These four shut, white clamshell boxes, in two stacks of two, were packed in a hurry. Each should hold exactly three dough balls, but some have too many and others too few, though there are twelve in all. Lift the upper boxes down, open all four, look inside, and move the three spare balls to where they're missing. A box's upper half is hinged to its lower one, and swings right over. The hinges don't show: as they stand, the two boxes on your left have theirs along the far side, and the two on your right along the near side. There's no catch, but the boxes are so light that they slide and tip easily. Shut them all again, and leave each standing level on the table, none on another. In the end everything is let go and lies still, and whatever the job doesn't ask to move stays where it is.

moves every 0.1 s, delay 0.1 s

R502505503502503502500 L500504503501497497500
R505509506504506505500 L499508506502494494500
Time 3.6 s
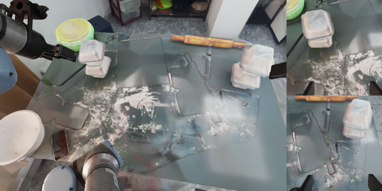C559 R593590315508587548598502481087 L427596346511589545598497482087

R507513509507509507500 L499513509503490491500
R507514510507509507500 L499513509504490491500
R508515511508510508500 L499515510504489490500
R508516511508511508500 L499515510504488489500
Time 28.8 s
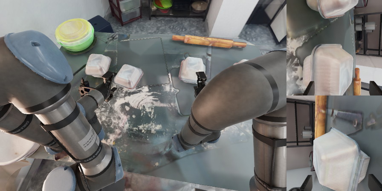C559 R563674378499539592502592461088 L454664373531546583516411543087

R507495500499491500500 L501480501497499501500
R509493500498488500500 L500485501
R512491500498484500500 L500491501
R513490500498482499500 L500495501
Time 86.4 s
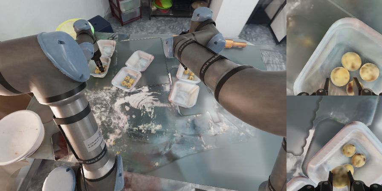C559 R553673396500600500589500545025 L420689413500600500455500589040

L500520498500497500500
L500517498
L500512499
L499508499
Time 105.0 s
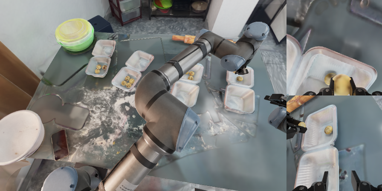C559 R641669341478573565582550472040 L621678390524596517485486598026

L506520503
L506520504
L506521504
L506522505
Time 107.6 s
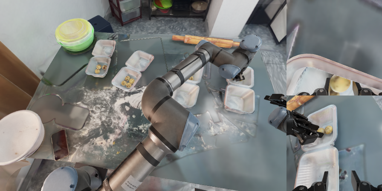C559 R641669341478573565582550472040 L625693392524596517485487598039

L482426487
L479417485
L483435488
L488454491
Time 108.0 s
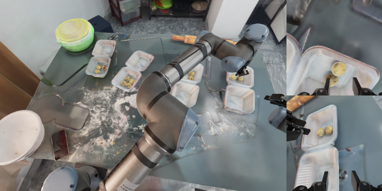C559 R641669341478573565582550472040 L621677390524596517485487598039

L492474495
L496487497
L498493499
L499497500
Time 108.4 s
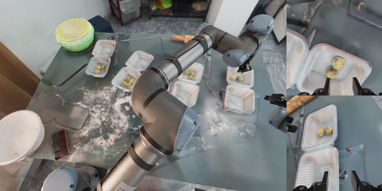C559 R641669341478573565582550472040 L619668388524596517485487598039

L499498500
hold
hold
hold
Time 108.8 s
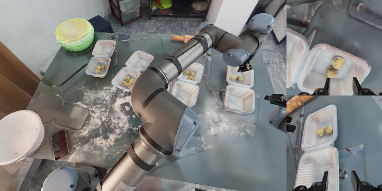C559 R641669341478573565582550472040 L619667388524596517485487598039

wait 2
L499501501
L494501505501501501500
L486500510501503502500
L476499517502506503500
L464497524502508504500
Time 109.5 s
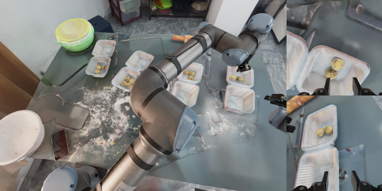C559 R641669341478573565582550472040 L617668389523596517486486598039

L452497530503511505500
L441497535503513506500
L430497539503515507500
L420497540503517508500
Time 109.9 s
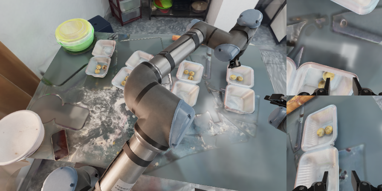C559 R641669341478573565582550472040 L607667396521596517495484599039

L410497541503519509500
L401498539503521509500
L393498537502523510500
L386499533502524510500
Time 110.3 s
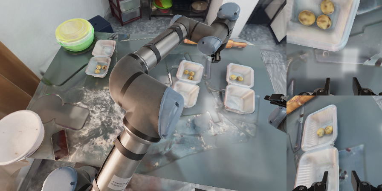C559 R641669341478573565582550472040 L586667406517597516511482598039

L380500527501525510500
L375501521501526510500
L372502514500527510500
L371503506499528510500
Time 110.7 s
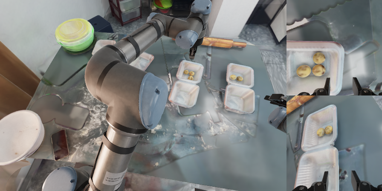C559 R641669341478573565582550472040 L558667414512598515533482593039

L371504498499528509500
L372506490498528509500
L375507483498528508500
L379508476497528507500
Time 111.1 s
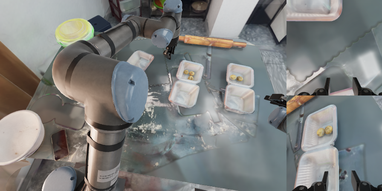C559 R641669341478573565582550472040 L527668415507599512555487583039

L384509469496528507500
L390510464496527506500
L398511460496526505500
L406512457496525504500
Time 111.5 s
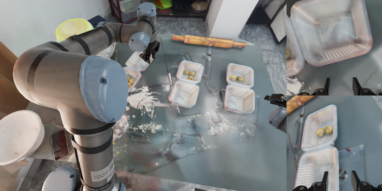C559 R641669341478573565582550472040 L498670409503600508573492568039

L415512455496523503500
L423512455496521503500
L432512456496520502500
L441511458497518502500
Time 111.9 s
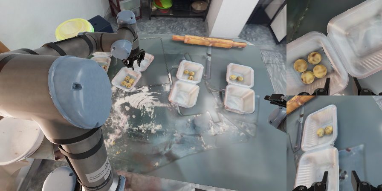C559 R641669341478573565582550472040 L477673399501600504585497553039

L450510462497516502500
L460508467498513501500
L469507473498510501500
L478505481499507500500
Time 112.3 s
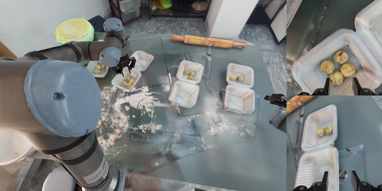C559 R641669341478573565582550472040 L464675389500600501591499540039

L486503488499504500500
L492502493
L496501497
L498500499
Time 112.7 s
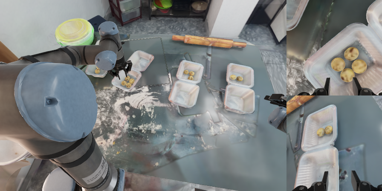C559 R641669341478573565582550472040 L459676386500600500593500536039

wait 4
L500506501
L499512503
L499518504
L498522505
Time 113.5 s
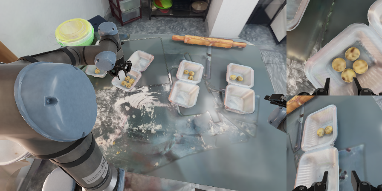C559 R641669341478573565582550472040 L459677386500600500593500536039

L498524506
L498524506
L498525504
L499525503
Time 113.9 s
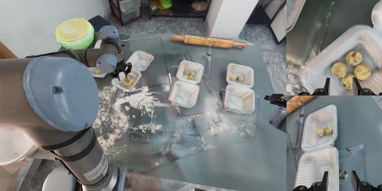C559 R641669341478573565582550472040 L459682387500600500593500536039

L499526502
L500526501
L500526501
L500526501
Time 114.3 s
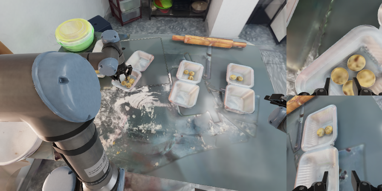C559 R641669341478573565582550472040 L458688388500600500593500536039

L500523500
L500520500
L500514500
L500509500
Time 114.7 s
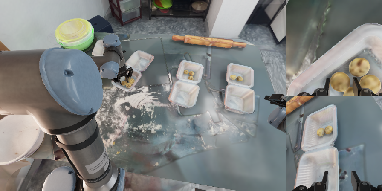C559 R641669341478573565582550472040 L458693388500600500593500536039

L500506500500501500460
L500504500500501500460
L500502500500501500460
hold
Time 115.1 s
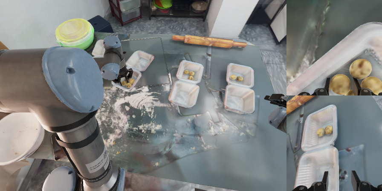C559 R641669341478573565582550472040 L458695388500600500593500536032

L500500500500500500475
L500500499500500500475
L500500499500500500475
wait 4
L500492499
L500484499
L500466499
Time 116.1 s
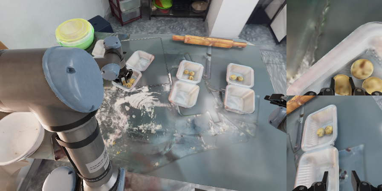C559 R641669341478573565582550472040 L458695388500600500594500535024

L500449501
L500435502
L500427501
L500441501
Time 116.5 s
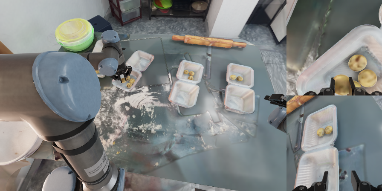C559 R641669341478573565582550472040 L458685388500600500594500535024

L500457501
L500474500
L500485501
L500491501
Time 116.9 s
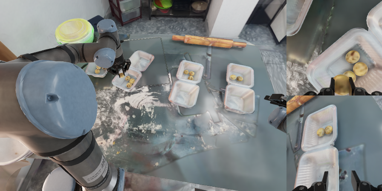C559 R641669341478573565582550472040 L458674388500600500594500535024

L500494501
L500495501
L500497500
hold
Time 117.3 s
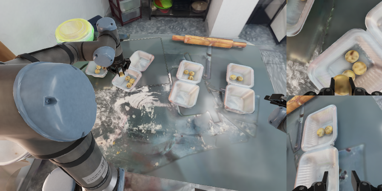C559 R641669341478573565582550472040 L458673388500600500594500535024

hold
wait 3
L503501503
L512499510500502500490
L527496522501505500490
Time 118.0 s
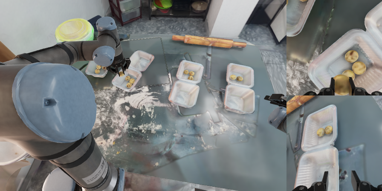C559 R641669341478573565582550472040 L458672388500600500594500535024

L546493535502508500490
L568490547503511500490
L591488555504514499490
L615487559505517499490
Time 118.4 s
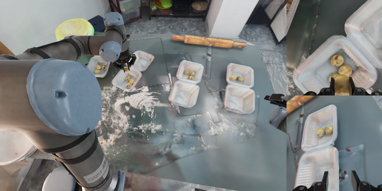C559 R641669341478573565582550472040 L468670395501600502595499530024

L595491546504514499490
L612492543504516498490
L631493538504518498490
L608495528503515498490
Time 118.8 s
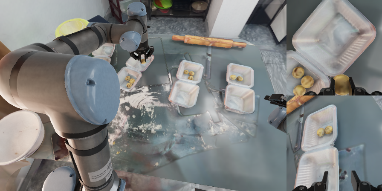C559 R641669341478573565582550472040 L493668408502600506598497517024

L630496523504517498490
L648498513505519497490
L622500508504515498490
L641502497504518497490
